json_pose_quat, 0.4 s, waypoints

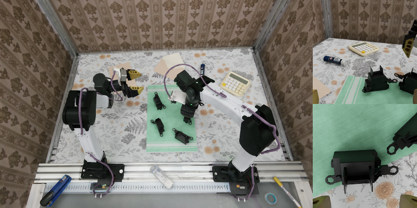R 283 -101 119, 18 3 -98, 93 -33 16, 56. L 390 135 179, 19 -98 4, -98 -19 4, 77. Camera -146 -2 943, 47 6 -88, 3 -100 -5
{"right": {"position": [0.283, -0.101, 0.119], "rotation": [0.040, 0.812, 0.577, 0.083], "gripper": 0.056}, "left": {"position": [0.390, 0.135, 0.179], "rotation": [0.470, 0.544, -0.430, 0.546], "gripper": 0.077}}

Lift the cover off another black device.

{"right": {"position": [0.268, -0.096, 0.136], "rotation": [-0.003, 0.899, 0.430, 0.088]}, "left": {"rotation": [0.469, 0.544, -0.431, 0.546], "gripper": 0.078}}
